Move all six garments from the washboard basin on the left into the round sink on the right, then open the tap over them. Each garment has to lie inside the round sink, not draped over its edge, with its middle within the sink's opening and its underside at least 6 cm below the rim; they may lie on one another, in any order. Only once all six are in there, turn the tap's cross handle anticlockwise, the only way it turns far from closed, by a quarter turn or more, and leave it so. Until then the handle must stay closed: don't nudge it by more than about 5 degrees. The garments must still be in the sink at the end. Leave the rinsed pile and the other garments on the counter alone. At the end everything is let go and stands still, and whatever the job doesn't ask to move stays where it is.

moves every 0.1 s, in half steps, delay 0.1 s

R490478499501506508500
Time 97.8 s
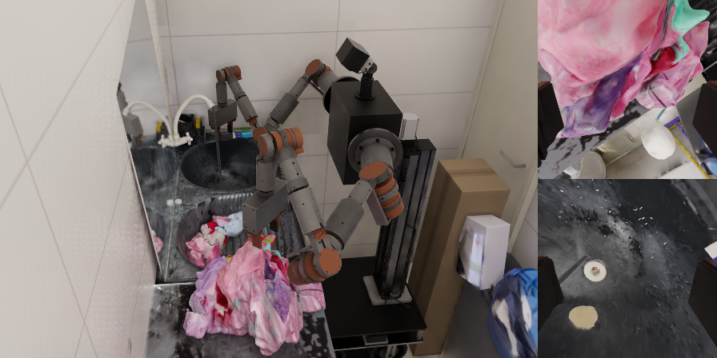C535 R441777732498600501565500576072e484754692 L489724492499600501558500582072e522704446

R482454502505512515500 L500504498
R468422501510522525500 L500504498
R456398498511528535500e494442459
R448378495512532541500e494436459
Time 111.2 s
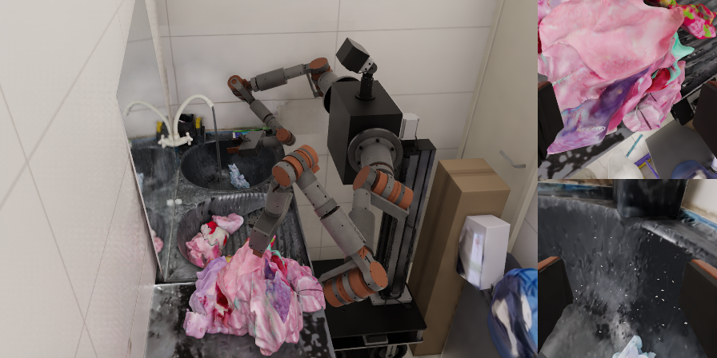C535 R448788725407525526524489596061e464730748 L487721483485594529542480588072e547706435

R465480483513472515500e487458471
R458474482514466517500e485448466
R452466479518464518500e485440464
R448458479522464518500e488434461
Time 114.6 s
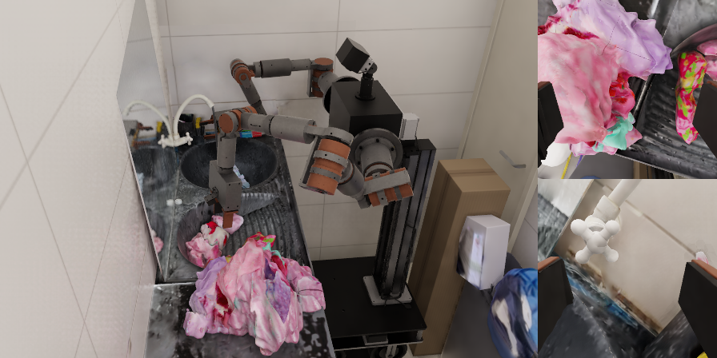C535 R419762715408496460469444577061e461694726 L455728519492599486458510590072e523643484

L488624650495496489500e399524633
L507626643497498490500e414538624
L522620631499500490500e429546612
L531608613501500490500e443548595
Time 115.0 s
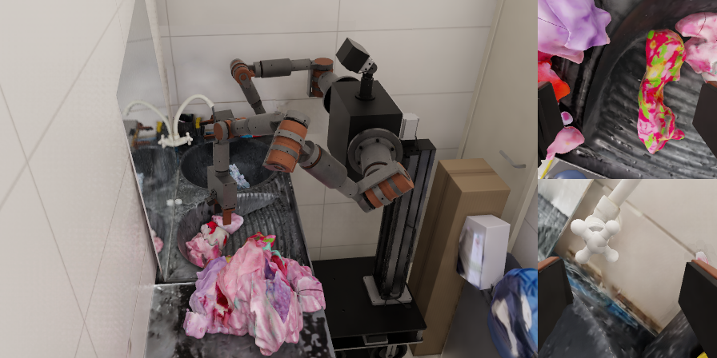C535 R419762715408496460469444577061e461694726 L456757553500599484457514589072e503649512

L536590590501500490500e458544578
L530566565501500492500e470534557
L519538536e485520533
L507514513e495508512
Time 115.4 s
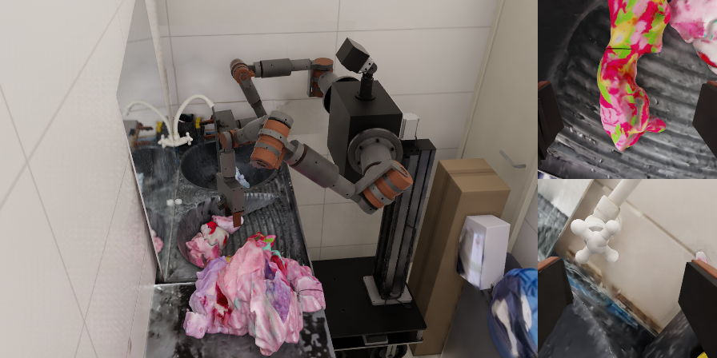C535 R419762715408496460469444577061e461694726 L461769565504599485458516589072e497655523

hold
hold
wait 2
L503518492503498494500
L506536482503498490500
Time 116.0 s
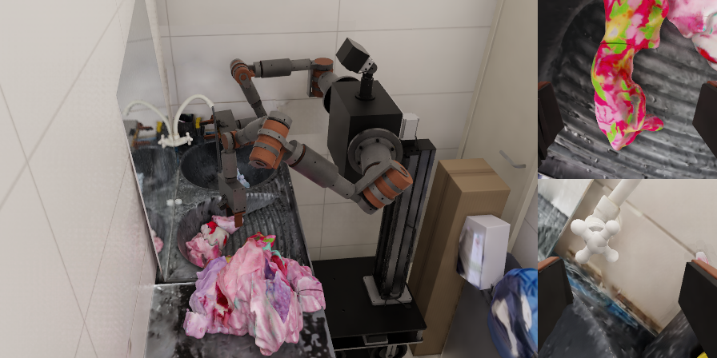C535 R419762715408496460469444577061e461694726 L462770565506599486458515590072e495658523

L506552474505498486500
L507564471508498483500
L506554476505498486500
L506538482505500490500
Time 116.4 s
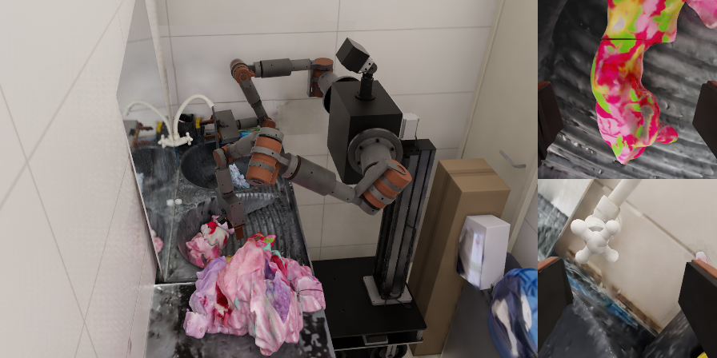C535 R419762715408496460469444577061e461694726 L463782559517598490458516589072e491665518

L503518492
L502504498
hold
hold
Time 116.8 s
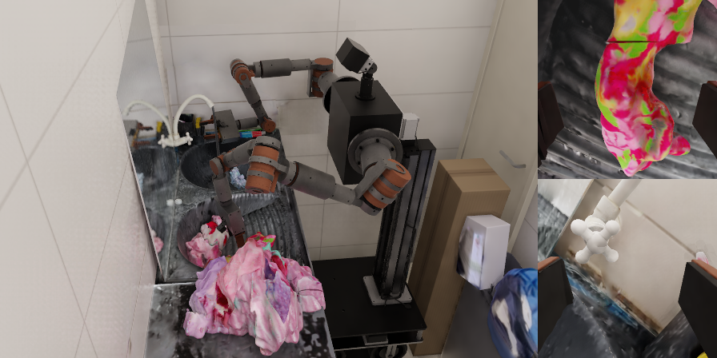C535 R419762715408496460469444577061e461694726 L463785558519598492459515590072e489670516

L504524496
L509550495
L515564493
L517570492498498500500
L513552491
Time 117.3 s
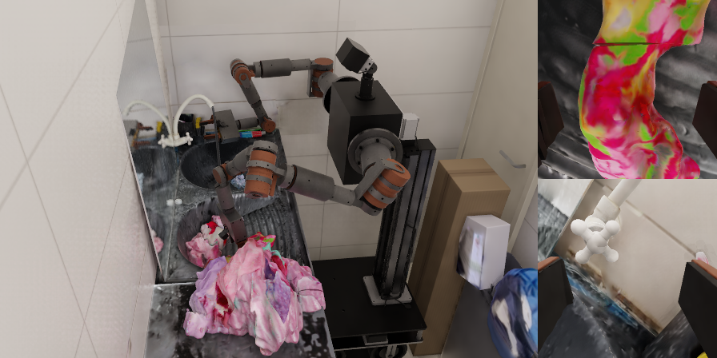C535 R419762715408496460469444577061e461694726 L466798557518598492458515589072e487674517

L509534495
L506528497
L506526497
L504514498500500500460
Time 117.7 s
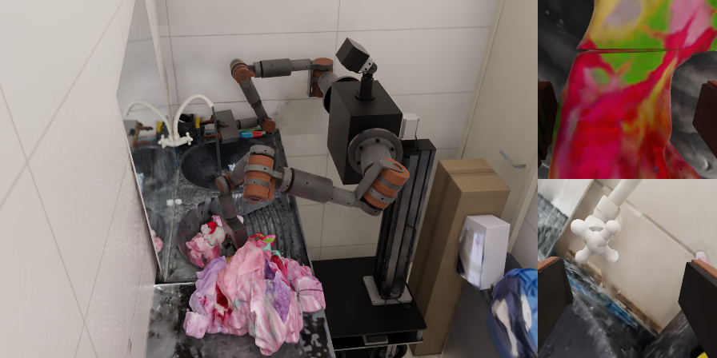C535 R419762715408496460469444577061e461694726 L466803557518598492458515590063e486677518

L502504500500500500460
L500502498500500500460
L500500500500502500460
L502500500500502500460
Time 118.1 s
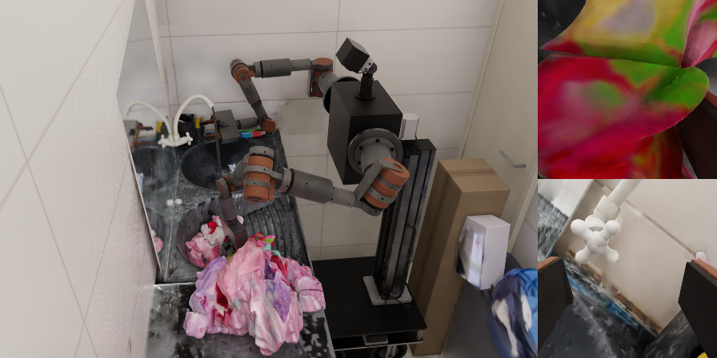C535 R419762715408496460469444577061e461694726 L466804557518598492458515589048e485678518

L502500500500500500460
hold
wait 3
L498478502
L498456504
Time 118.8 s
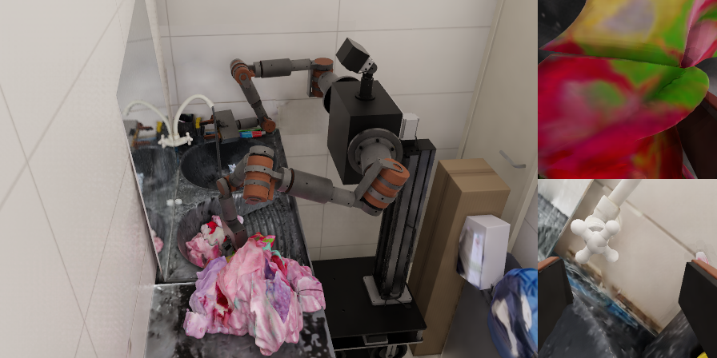C535 R419762715408496460469444577061e461694726 L467803556518598491458516589048e486676518

L498448504502502500490
L495442506
L495436508504504504490
L495430512505506507490
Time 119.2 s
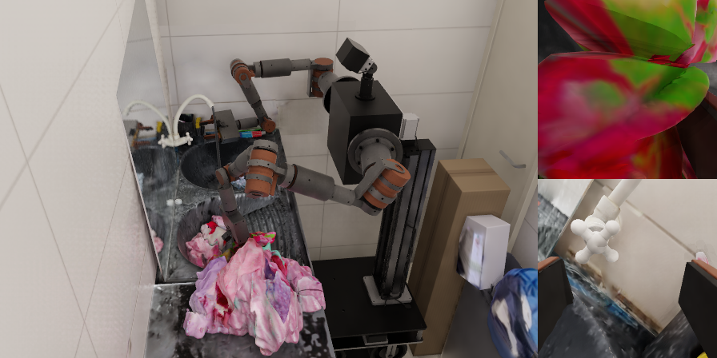C535 R419762715408496460469444577061e461694726 L467790558517598492460514591048e490669515

L494406518507508511490
L496386522509512513490
L492384539512518517490
L491388557514522519490
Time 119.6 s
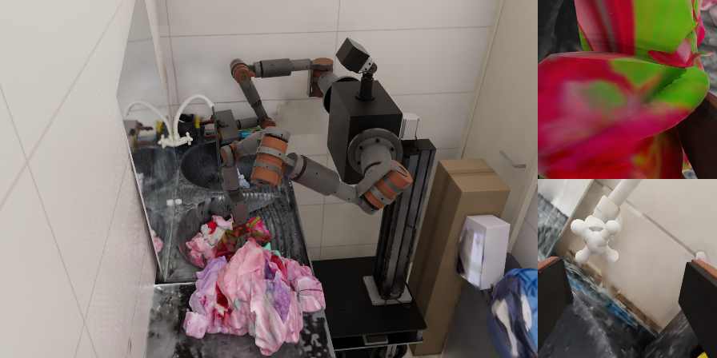C535 R419762715408496460469444577061e461694726 L466768563508600498468505595048e497657511

L492416586514530519490
L492442610516536522490
L493468620516540522490
L492486624514540521490
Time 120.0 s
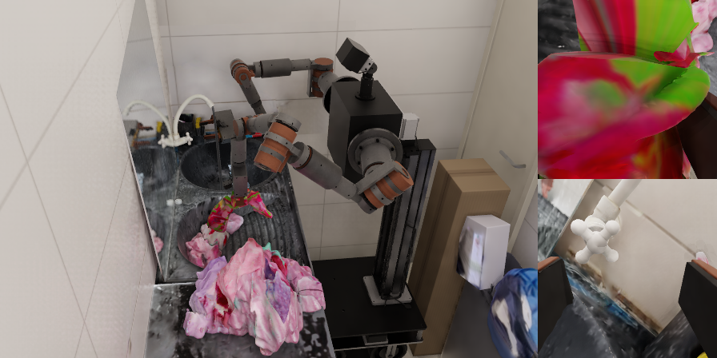C535 R419762715408496460469444577061e461694726 L465754585493599510495490599048e501651515

L494492626514540519490
L492492626514542519490
L492492626514540519490
L494492626514540519490
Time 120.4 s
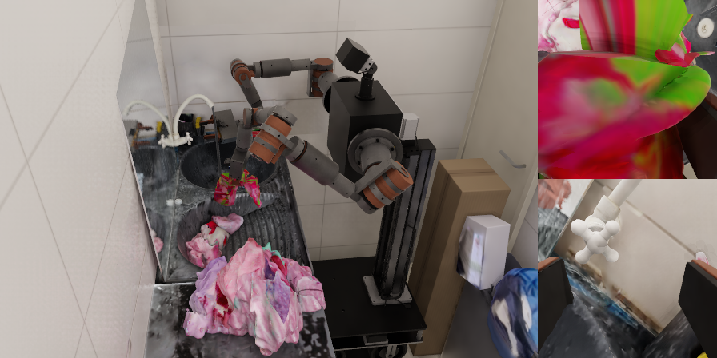C535 R419762715408496460469444577061e461694726 L463752613483595525529481594048e499654527

L494492626514540519490
L494494626514540519490
L495494616512536519490
L496496606510532517490
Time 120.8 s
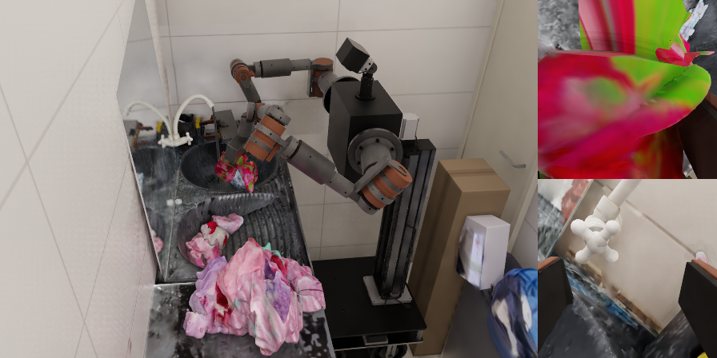C535 R419762715408496460469444577061e461694726 L461750640479589541559478578048e496660539

L497496578509524511490
L499498552505516507490
L500498526504508502490
L499500506
